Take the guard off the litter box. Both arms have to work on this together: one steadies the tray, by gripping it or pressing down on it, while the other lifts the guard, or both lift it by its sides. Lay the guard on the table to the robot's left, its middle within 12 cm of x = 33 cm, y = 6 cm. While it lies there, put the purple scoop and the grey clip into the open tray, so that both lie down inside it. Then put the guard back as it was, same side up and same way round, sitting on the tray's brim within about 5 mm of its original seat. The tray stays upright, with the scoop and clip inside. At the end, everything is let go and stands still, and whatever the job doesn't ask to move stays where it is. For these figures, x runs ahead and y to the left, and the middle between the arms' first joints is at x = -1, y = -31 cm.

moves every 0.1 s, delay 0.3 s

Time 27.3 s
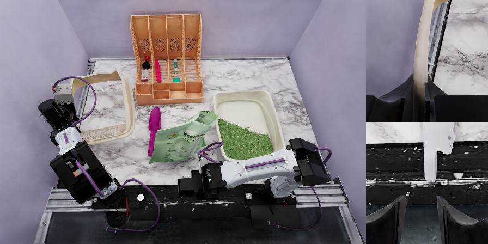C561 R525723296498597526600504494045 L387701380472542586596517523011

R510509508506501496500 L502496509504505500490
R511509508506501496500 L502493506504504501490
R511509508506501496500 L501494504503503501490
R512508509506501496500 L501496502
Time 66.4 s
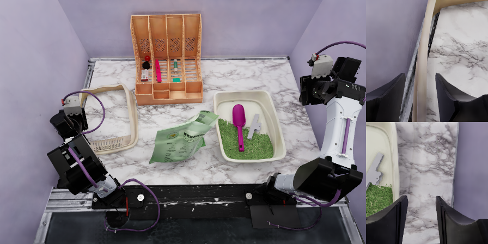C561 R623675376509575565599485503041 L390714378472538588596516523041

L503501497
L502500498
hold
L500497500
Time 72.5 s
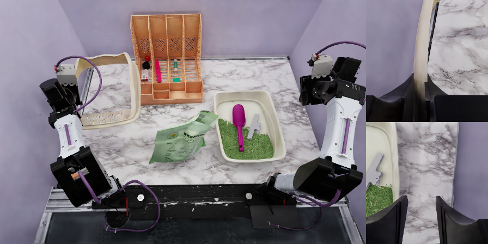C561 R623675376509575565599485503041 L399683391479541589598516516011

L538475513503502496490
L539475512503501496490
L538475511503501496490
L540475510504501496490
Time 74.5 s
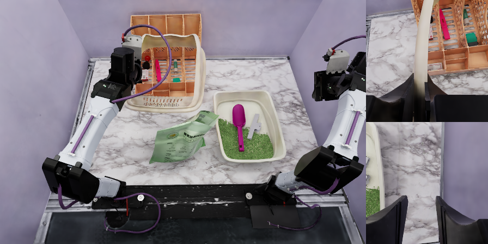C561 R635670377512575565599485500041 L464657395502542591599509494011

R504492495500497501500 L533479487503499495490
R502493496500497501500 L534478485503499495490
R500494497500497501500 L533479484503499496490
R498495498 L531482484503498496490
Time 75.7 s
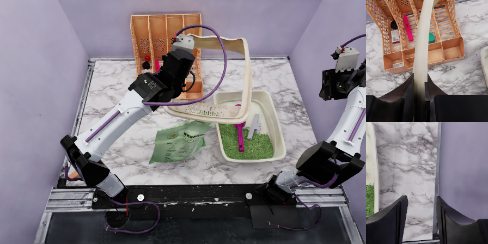C561 R638667375509575566599485503041 L504649386507542591598513487011

L538487504507493488490
L539492501507493488490
L536493501506493489490
L536500496505492489490
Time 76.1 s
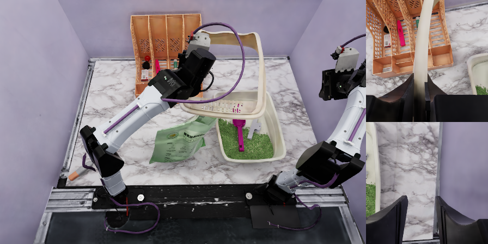C561 R638667375509575565599486503041 L514647387506538592599509489011

L536503494504491489490
L529503493504491489490
L528509490503490490490
L525515487502489491490
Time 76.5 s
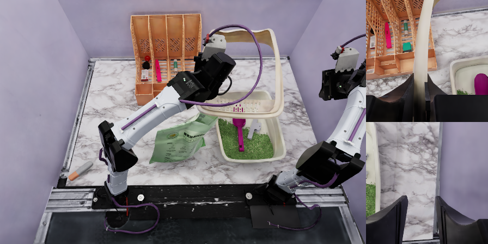C561 R638667375509575565599486503041 L527648386506535593600503492011

L518511489502489492490
L518517487502490494490
L517521485502490495490
L514519487503490495490
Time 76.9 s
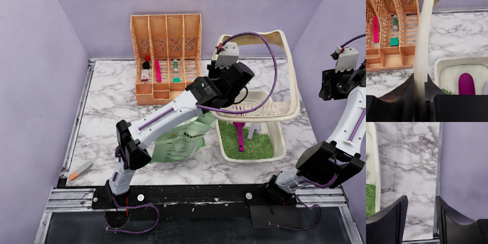C561 R638667375509575565599486503041 L538654382504535594600497497011

L515524488504490497490
L514528489504491500490
L513530491505491501490
L510533493505493504490
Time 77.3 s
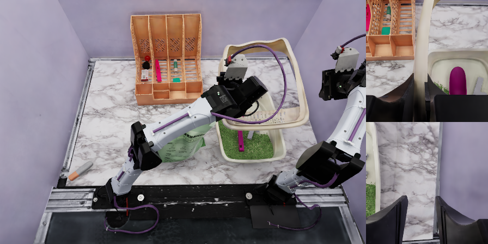C561 R638667375509575565599486503041 L545662377501537593600496501011

L506536495505494506490
L502536496505494507490
R494505502 L500539498506494508490
R487509504 L499542497506495508490
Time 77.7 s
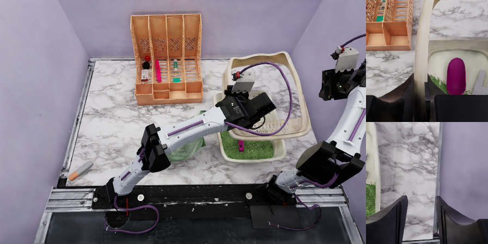C561 R638667375509575565599486503041 L550674374497538593600501503011

R484512504 L497539496506496508490
R474516504499501500500 L495532496507496507490
R469515504 L495525497508496505490
R473512503501503498500 L494516499508496503490
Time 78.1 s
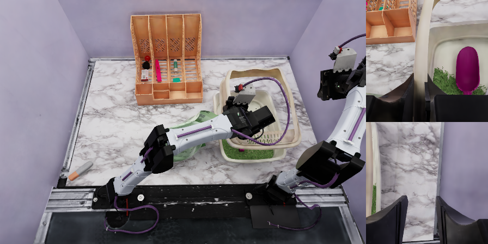C561 R635670377507576564599487505041 L549688371491538592599513504011

R472514502502504498500 L494513500508496503490
R474516501503505498500 L494510500508496502490
R478515501503505498500 L494507500508496502490
R476515500503505498500 L494504500507497501490
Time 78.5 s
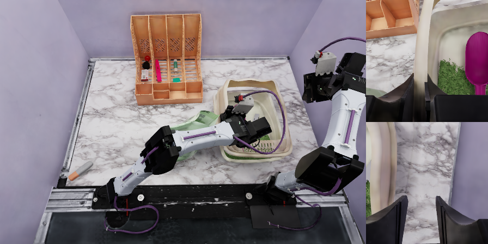C561 R625676378505578563599487508041 L549697370489538592598519503011

R481511501504505498500 L495500501507497501490
R481513499504505498500 L496498502507497500490
R487509499504505499500 L496494502507497500490
R491506499504505499500 L496495502507497500490
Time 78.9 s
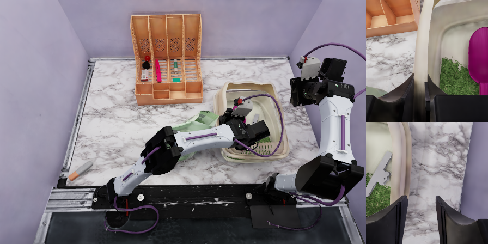C561 R616682378506578562599486508041 L548700369489537592598521504011

R494505500504505499500 L495495502507497501490
R493506499503504499500 L495495501506497501490
R493506498503504499500 L496494501505498500490
R495503498503504499500 L498494501503498499490
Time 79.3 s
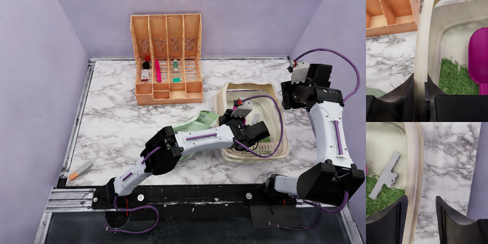C561 R610686377506577563599486507041 L548700370488535593598520505011

R496503498503503499500 L498497501
R496503498503503499500 L499497501
R496504497503503499500 L499497500
R496504497502503499500 L499498500
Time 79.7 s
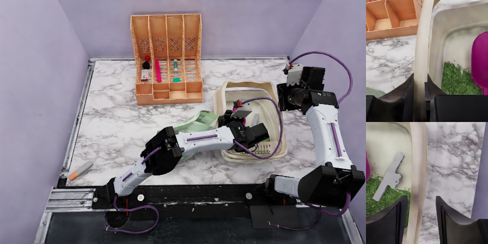C561 R608688377507577564599486507041 L547699370486531594598520508011

R498502498502503499500 L499498500
R501500499502503499500 L500498500
R502500499502503499500 L501498500
R502500498502503499500 L501498500
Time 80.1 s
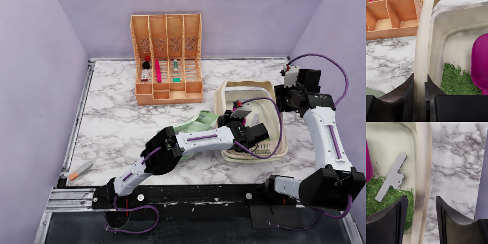C561 R606689377507576564599486506041 L547699370486531594598520508011

R502500498502502499500
R502501498502502499500
R501500498
hold
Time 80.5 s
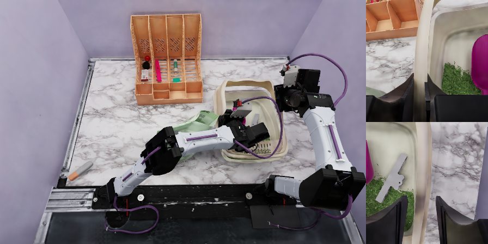C561 R606689377508576565599486505041 L547698370486531594598520508011

hold
hold
hold
hold
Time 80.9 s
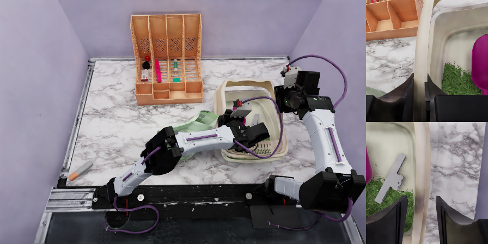C561 R606689377509575566599485504041 L547698370486531594598520508011

hold
R501506501 L502507497500499500490
R501512503 L504514494501498499490
R502522505 L504517495
R504528507 L503521495
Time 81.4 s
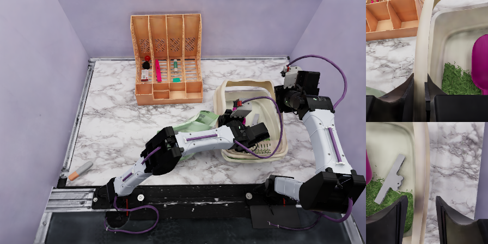C561 R606689377509575566599485504041 L547698370486531594598520508011

R505531508 L500518497
R505530510 L498515498
R505521511 L498513499
R506517511 L498514499
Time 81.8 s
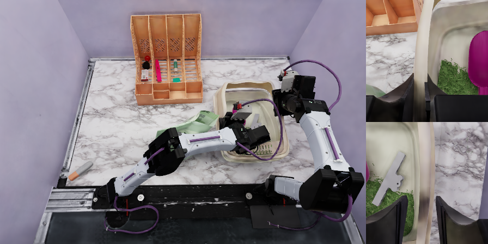C561 R606698376509576564599485504041 L548702369485531594598517509011

R506514510 L499513499
R505512508 L499513500
R504513506 L499513499
R504512506 L499513500
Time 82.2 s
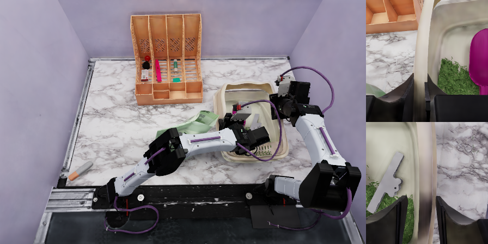C561 R607704378510575565599485503041 L548703369485531594598517510011

R503509505 L499512500
R503510504 L499512499
R503510503 L499510499
R503509503 L499510499
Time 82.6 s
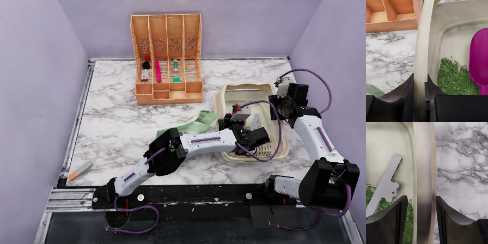C561 R608707379510575566599485502041 L548704369485531594598517510011

R503508502 L499510499
R502504502 L499510499
R502504502 L499509500
R502504501 L499506500
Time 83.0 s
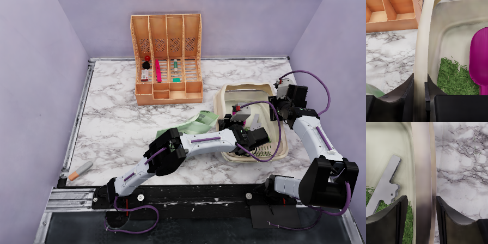C561 R608709379510574566599485502041 L548704369485531594598517510011

R502504501 L499506500
R502504500 L499505501
R500503500499499500460 L499505501498500502524
R500501500499499500460 L499505501498501501524
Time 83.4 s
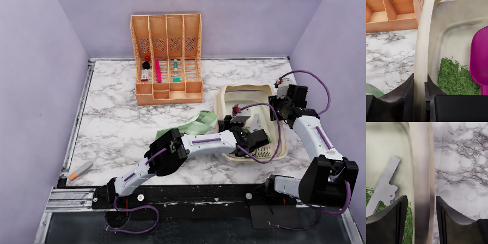C561 R609709380510575566599485502041 L548705368485529595598518510011

R499500500500500500472 L500505500498501501522
R499501499499500501490 L499503499498501502500
R498501499499500501490 L498502498497501503500
R498500499499500501490 L497502498497501503500
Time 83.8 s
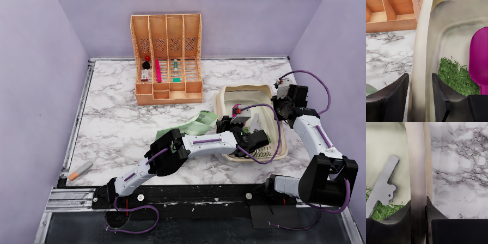C561 R609709380510574566599484503011 L549706369485528595598516511034

R498500499 L497502498497501503500
R499502499 L497502498497501503500
R499503499 L498501497497501503500
R499505499 L498501498498501503500
R499506499 L498500498
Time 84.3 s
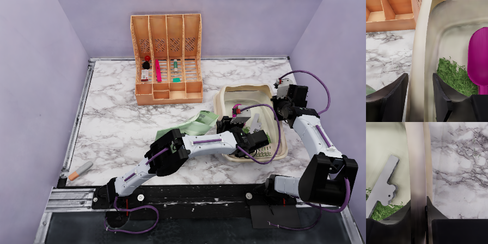C561 R609710380510575566599484503011 L549706368485528595598516511034

R499506499
R499505499
R499504499 L500498501
R499504499 L501497501
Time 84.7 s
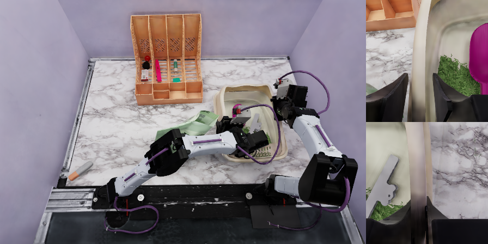C561 R609710380510575566599484503011 L548707368485530594598519509034

R499503499 L502497501
R499503499 L502497501
R499502499 L502497501
R499502499 L502497501
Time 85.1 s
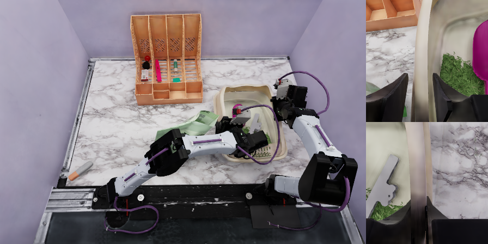C561 R609711380510575566599484503011 L548707368485531594597521509034

R499502499 L502497501
R499502499 L501497501
R499502499 L501497501
R499502499 L501497501
R499502499 L501497501
R499501499 L500498501
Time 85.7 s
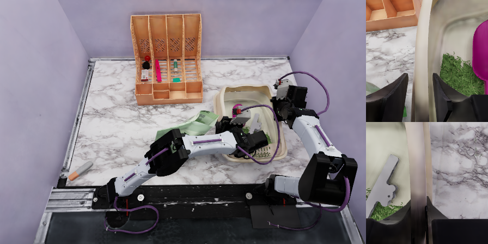C561 R609711380510575566599484503011 L548707368485531594598520509034

R499501499 L500498501
R499501499 L500498501
R499501499 L499498500
R499501499 L499498500
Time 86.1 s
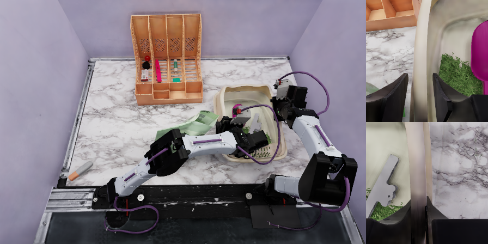C561 R609711380510575566599484503011 L548707368485531594598519509034

R499501499
hold
R499501499 L499498501
hold
R499501499
R499501499
hold
L502495498
L503490496
L505483493
L505479493
L504479488
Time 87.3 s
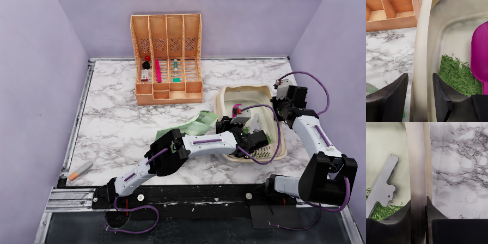C561 R609711380510575566599484503011 L548706368485530594598520509034

L502483485499500503500
L499487482498500505500
L496488481498500506500
R500501499500500501535 L497484476497502504500
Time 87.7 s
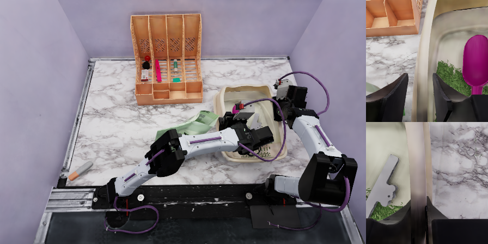C561 R609711380510575566599484503011 L551695366486529595599514510034

R500501499500500501535 L501480471497505502500
R500501499500500501531 L503484473498505501500
R504495503 L511483473497508497500
R505493505503502498500 L517477475497511493500
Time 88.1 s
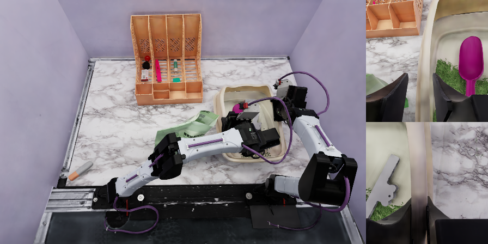C561 R608713379507576564599486505042 L551688361488530595599514508034

R505493505503502498500 L519470479497513489500
R505493505503502498500 L519464481496514487500
R503481502503502498500 L511460491494514487500
R500469500503502498500 L504461501492514489500
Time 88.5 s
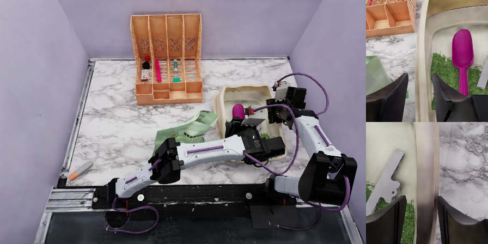C561 R607713379506577564599487506045 L555684354496530595599513500034

R497451495503501499500 L488468512490513492500
R494435492504501498500 L479469519489512493500
R496435486503500498500 L471475525490509495500
R498445479 L471479524491508496500
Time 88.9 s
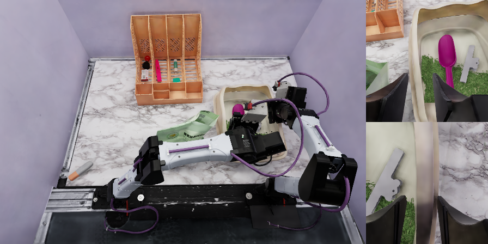C561 R608710378507577563599487504045 L554671351510532594599501489034

R502461475 L477487517491508497500
R504471475496500499500 L479493513491509498500
R506474477497500499500 L477494512492509497500
R506476480 L476494511493509497500
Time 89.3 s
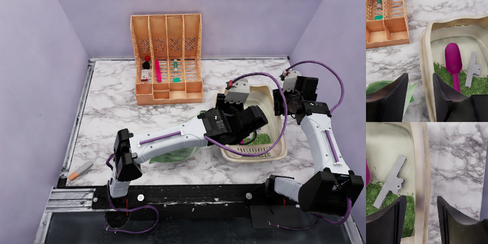C561 R606691376508574567599486504045 L541661360513537592599496488034

R504477483 L474489511494509495500
R502479485501497498500 L474485511495509493500
R502481488501497498500 L479488509496509493500
R501484493502497498500 L478488509497509493500
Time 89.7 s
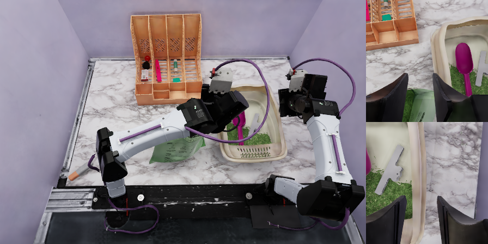C561 R608686370509576564599487501045 L530658365515542590599494487034

R500486496502497498500 L478487508498510492500
R500488499502497498500 L482489507499510493500
R500488500502497498500 L480485507501511492500
R501487501503497498500 L481482507503511490500
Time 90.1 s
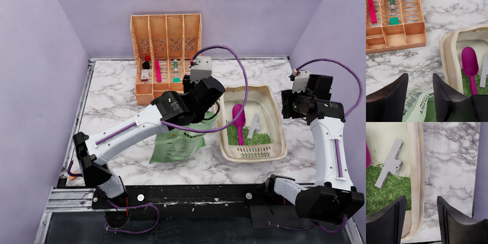C561 R609685367509577564599487501045 L518654368518542589598489485034

R501487501503497498500 L487485506503511491500
R501489501503498498500 L484484508504510491500
R500493500502498498500 L483483508506510492500
R500497500 L487488508505510493500
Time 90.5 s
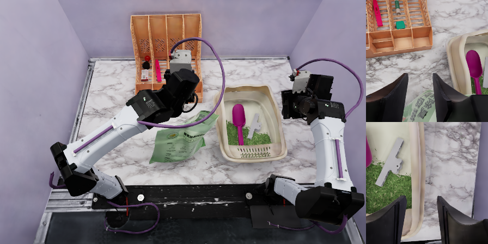C561 R609683367509576564599487502045 L505650371522540589597483484034

L483487507507509493500
L482485507508509493500
L485488507508509495500
L485486506509508495500
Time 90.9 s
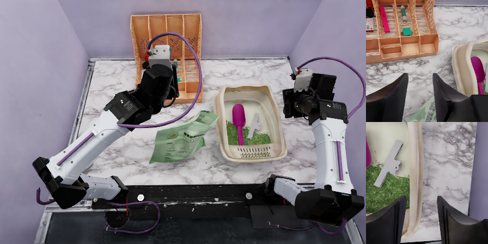C561 R609681367509575566599485504045 L495646373524535591596478483034

L490486505509509496500
L491489504509509497500
L493489504508508497500
L498490504508508498500
